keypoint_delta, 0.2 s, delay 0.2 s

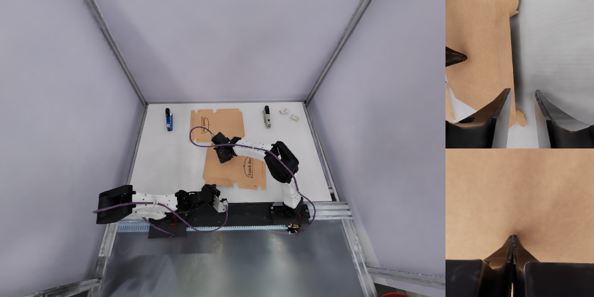R -3 932 436, -25 92 29, 89 10 44, 0. L -44 918 266, 63 61 47, -10 68 -73, 25. Camera 951, 0 87 49, 100 0 0

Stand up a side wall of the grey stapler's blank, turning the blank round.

R500505501502502493502502493 L501498502500495508497500500
